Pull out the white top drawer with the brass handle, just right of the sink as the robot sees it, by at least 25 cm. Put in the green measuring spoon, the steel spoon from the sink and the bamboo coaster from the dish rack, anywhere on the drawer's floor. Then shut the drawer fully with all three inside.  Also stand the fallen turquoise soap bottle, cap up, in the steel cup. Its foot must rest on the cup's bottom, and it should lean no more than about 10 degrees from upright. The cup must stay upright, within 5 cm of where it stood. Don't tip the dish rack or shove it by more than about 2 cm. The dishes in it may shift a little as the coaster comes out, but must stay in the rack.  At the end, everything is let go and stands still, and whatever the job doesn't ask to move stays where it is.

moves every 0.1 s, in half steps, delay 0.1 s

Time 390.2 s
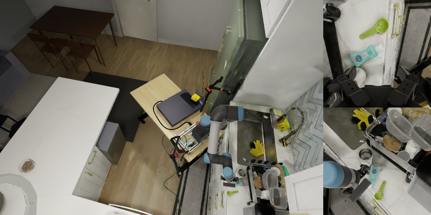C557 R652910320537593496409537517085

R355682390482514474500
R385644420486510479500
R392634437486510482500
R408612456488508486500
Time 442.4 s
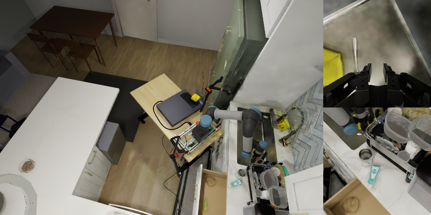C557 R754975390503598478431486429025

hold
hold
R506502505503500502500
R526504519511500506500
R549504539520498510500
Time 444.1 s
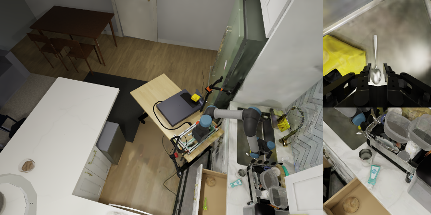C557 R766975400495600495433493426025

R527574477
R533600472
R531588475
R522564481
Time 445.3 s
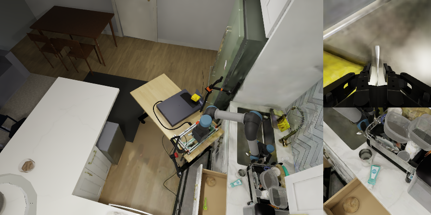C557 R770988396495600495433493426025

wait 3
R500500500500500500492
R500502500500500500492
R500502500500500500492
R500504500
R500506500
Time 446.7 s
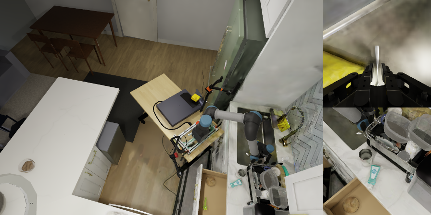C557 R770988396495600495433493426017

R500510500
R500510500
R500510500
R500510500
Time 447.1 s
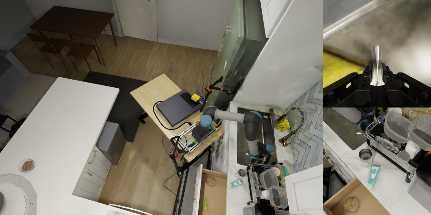C557 R770989397495600495433493426017

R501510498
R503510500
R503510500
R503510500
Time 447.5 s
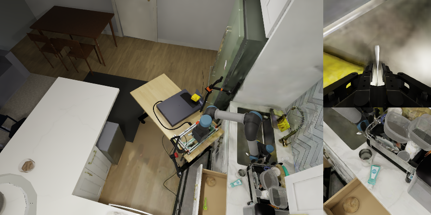C557 R770989397495600495433493426017

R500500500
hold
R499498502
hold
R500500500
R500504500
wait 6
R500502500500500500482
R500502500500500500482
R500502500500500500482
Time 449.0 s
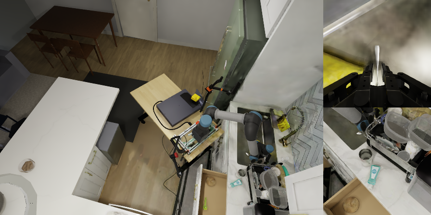C557 R770990397495600495433493426017

hold
R500502500500500500494
R500502500500500500495
R500502500500500500495
hold
R499494502
R499486502
R499450502
R499414502
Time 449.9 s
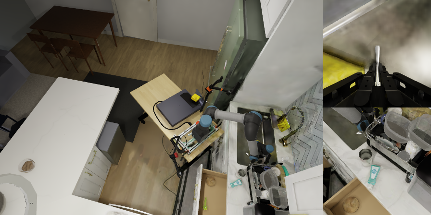C557 R770989397495600495433493426005

R497372500
R497340500
R485324504
R485358504
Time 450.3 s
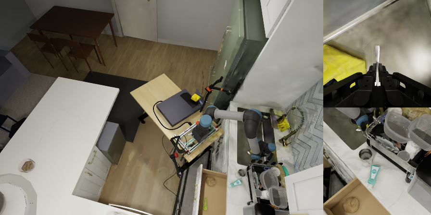C557 R770977397495600495433493426005

R471356506
R457354511
R442340514
R432330517
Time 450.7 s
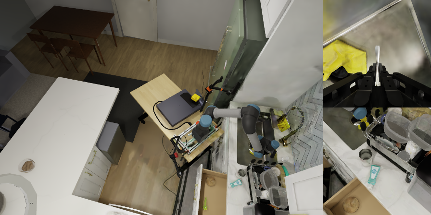C557 R767959397495600495433493426005

R445366514
R441362516
R433362513
R423352513500502500495
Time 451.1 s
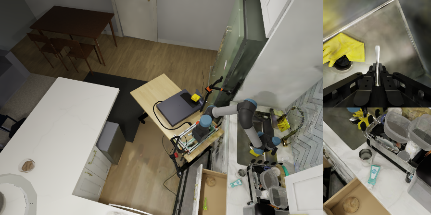C557 R760941399495600495433493426005

R400354508501508498495
R416388505501508498495
R400396500501512498495
R385402497501516498495
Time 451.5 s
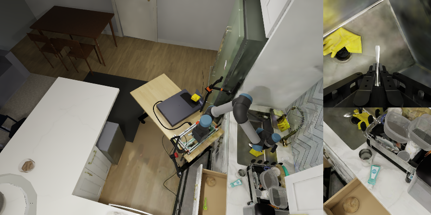C557 R750925399496600495432494427005

R368398494504518498495
R353392490504522498495
R383416493504516498495
R380416493502518497495
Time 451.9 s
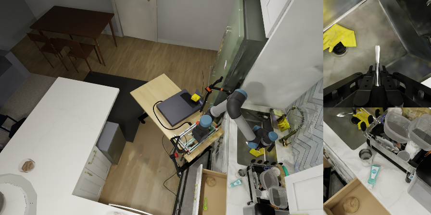C557 R734911398496600497426495433005

R376414492502518497495
R362404492502520497495
R350396491504522495495
R382420494502518497495
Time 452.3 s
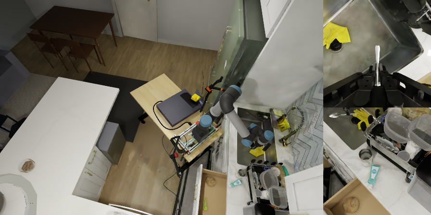C557 R719901396497600498421496439005

R379418495502518497495
R375416494502518497495
R363406493502520497495
R370412493502518497495
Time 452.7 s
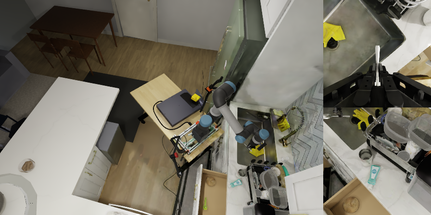C557 R706892395498600499417498444005

R385422494502516497495
R418444499502512497495
R449466502503508500495
R472482504
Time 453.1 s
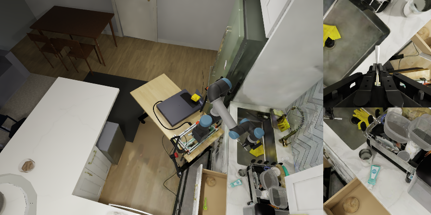C557 R691882393500600500413499451005

R486492505
R492496504
R496496502
R498496503
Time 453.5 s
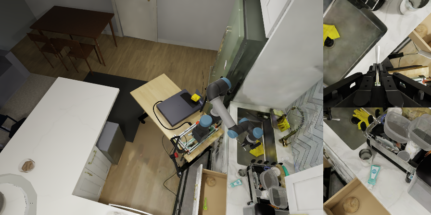C557 R690881394499600500412500452005

hold
hold
hold
hold
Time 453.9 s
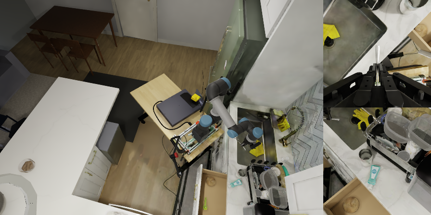C557 R689881394499600500412500452005

hold
R498506476498504499495
R484524414498516499495
R456550325498532499495
R407586229500552500495
R413578261500546500495
R428562319500534500495
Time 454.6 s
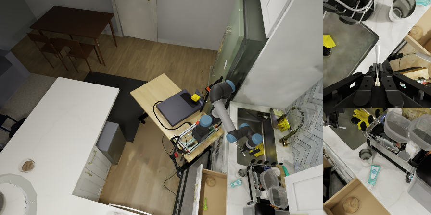C557 R685886377500600500408500462005

R380588283500544500495
R403570336500532500495
R331612275500548500495
R360592323500538500495
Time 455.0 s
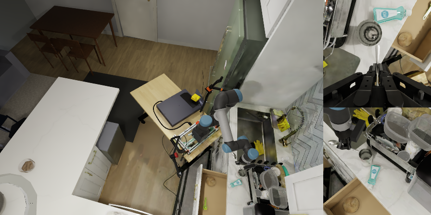C557 R673895353500600500402500478005

R293630289498550499495
R333602343498540499495
R285628333498546499495
R332600380500534500495
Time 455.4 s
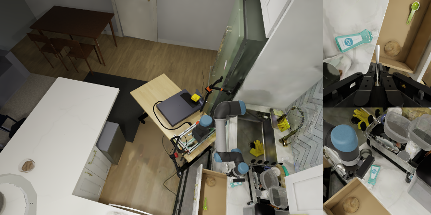C557 R653908329500600500400500496005

R314610384500536500495
R340596411500530500495
R378572436500522500495
R420548460500516500495
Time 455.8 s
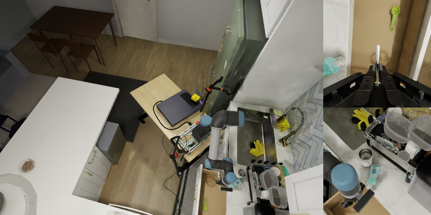C557 R632920315500600500401500511005

R454528478500508500495
R478514489
R489508494
R494504495
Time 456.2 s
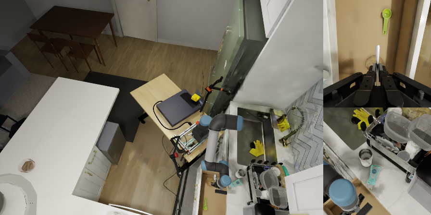C557 R625924312500600500401500516005

R497502498
hold
hold
hold
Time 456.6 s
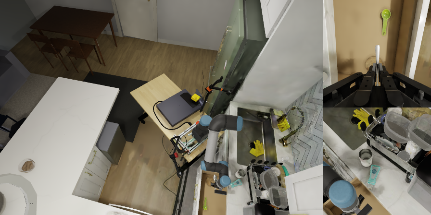C557 R624925312500600500401500516005

R502512491
R501546466500504500495
R499600432500506500495
R500660400500510500495
R503718382500514500495
R505686406500512500495
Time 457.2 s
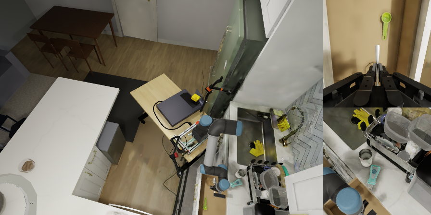C557 R624935304500600500402500518005

R507714410500512500495
R512724424500512500495
R513726435500512500495
R513692452500510500495
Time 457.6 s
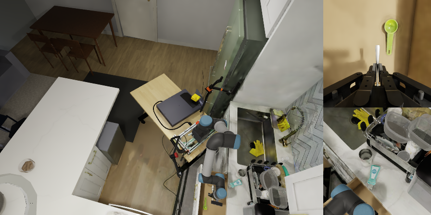C557 R624964292500600500403500524005

R511636471500506500495
R509584484
R508544493
R507522498
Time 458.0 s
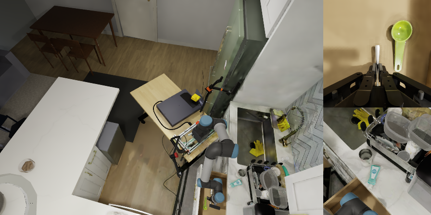C557 R624979288500600500404500527005

R506510499
R506504502
R504502501
R504500501
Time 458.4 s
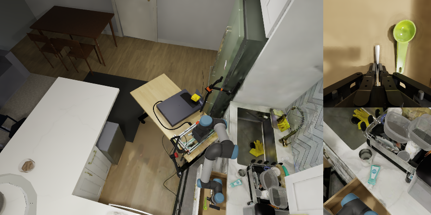C557 R625981288500600500404500527005

hold
hold
hold
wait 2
R499498502500500500520
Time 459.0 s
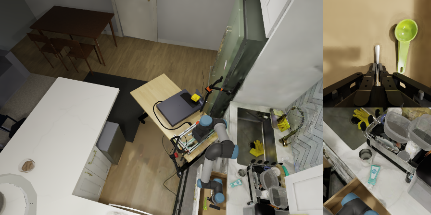C557 R625981288500600500404500527005

R499498502500500500520
R499498502500500500520
R499498502500500500520
R499498502500500500511
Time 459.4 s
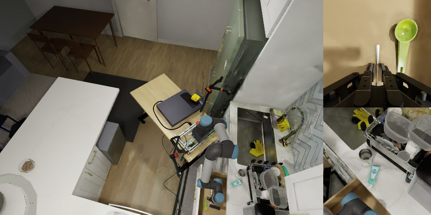C557 R625981288500600500404500527019

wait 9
R498498499
R498496499
R498474499
R501454498
R500412500
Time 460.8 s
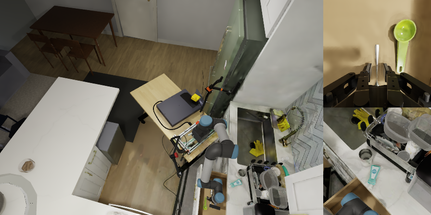C557 R625980288500600500404500527025

R502376501
R490354510500494500500
R481344518500488500500
R456354539498474499500
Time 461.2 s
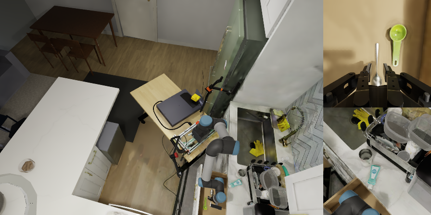C557 R625967288500600500403500526025

R433368557497460498500
R413382573497448498500
R400390580497440498500
R393396587495436496500
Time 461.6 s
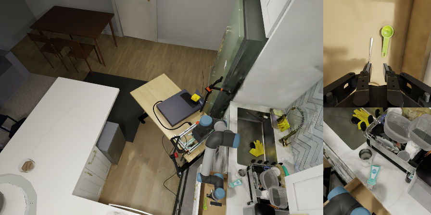C557 R618950293501600499401501512025

R390400590495434496500
R389400592495434496500
R389402592495434496500
R390402590495434496500
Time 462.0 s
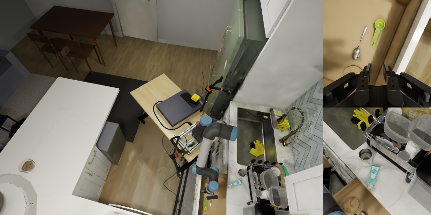C557 R604938303503600497401502485025

R392404589495434496500
R408418576497444498500
R425434564497454498500
R449456545498468499500
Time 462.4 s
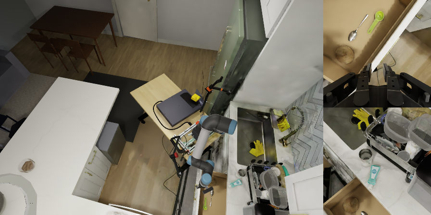C557 R591926314505600496409503459025

R469474529498480499500
R485486516500490500500
R493494510
R498498506
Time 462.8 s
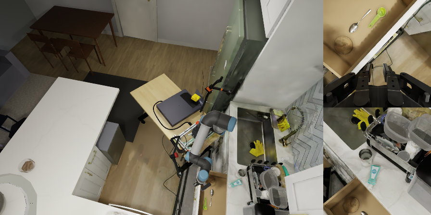C557 R586922318506600495414503450025

hold
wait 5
R500506500500496500500
R501518506498488499500
R500536513498474499500
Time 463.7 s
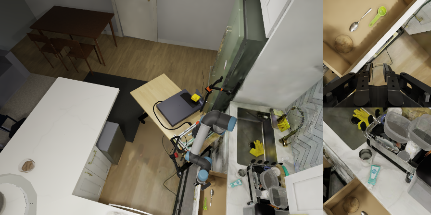C557 R586922318506600496414503449025

R500558523497460498500
R502578534497444498500
R502594544495432496500
R506604552495424496500
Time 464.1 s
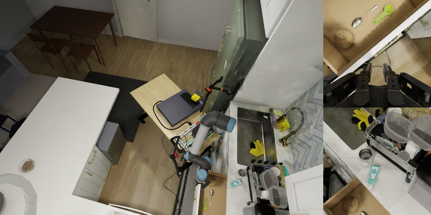C557 R586927321507600496423503437025

R509608559494418495500
R511606563494418495500
R513598562492420494500
R514588558492428494500
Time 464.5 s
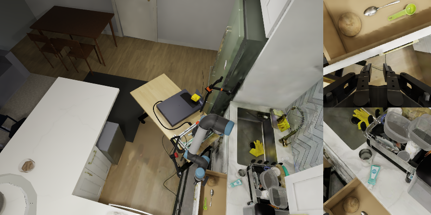C557 R587940328510599497447502415025

R513572550494438495500
R510554537495454496500
R506536525497470498500
R504522515498482499500
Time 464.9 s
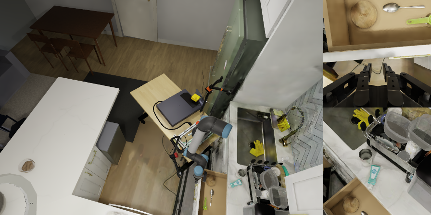C557 R589949334513599497472501404025

R502512507498490499500
R500506503
R502504501
hold
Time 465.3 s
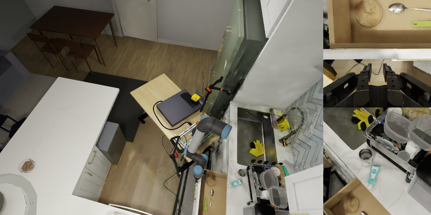C557 R589950335513599497477500403025

hold
hold
hold
hold
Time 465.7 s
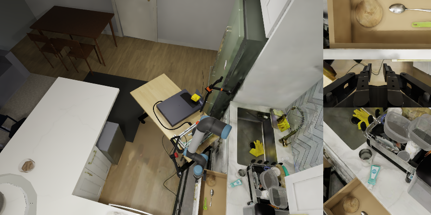C557 R589951335514599497478500402025

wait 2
R507502498500502500511
R514502495500502500511
R519504494500502500511
R525504494500500497511
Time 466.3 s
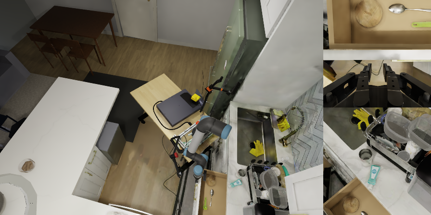C557 R590951335514599497477500403033

R528502493
R532502491
R533500492499500494500
R536500492499500494500
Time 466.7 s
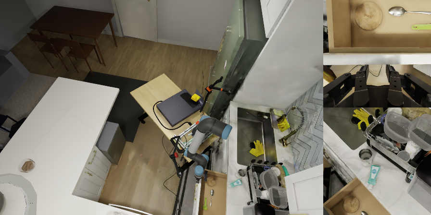C557 R592951334515599497477500403036

R537500490498500493500
R537500490499500492500
R537500490499500492500
R537500490499498492500
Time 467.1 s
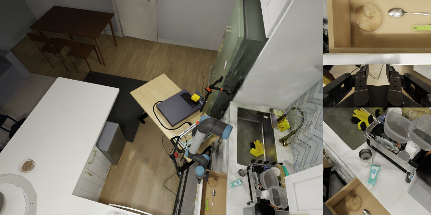C557 R596951334517598496477500403036

R537500490499498492500
R537500490499498492500
R539500491499500492500
R532500491498500493500
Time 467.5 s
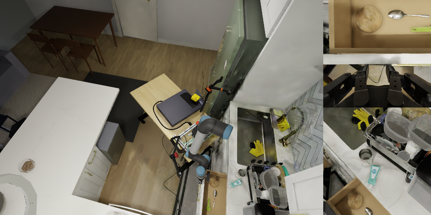C557 R600951333520598496477500403035

R533500492498500493500
R533500492498500493500
R534500491498500493500
R536500492498500493500
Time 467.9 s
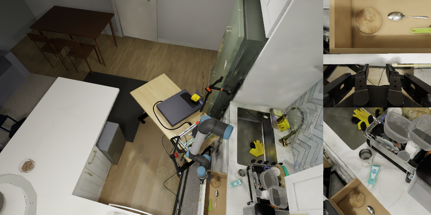C557 R604951332523597495477500403035

R537500490498500493500
R537500490499498492500
R539500491499498492500
R539500491499498492500
